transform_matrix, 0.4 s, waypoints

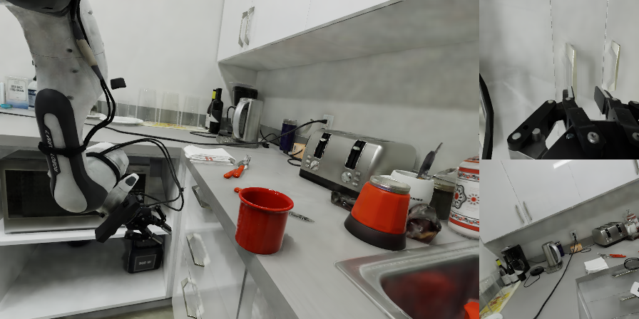R 673 -14 -198, 50 -60 -63, -39 49 -78, 35. Camera 128 -400 222, 92 31 -23, 35 -92 16
matrix: -0.773 -0.392 0.499 0.673 -0.634 0.493 -0.595 -0.014 -0.013 -0.777 -0.630 -0.198; gripper: 0.035

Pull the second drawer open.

matrix: -0.731 -0.385 0.563 0.709 -0.682 0.410 -0.605 -0.020 0.002 -0.827 -0.562 -0.234
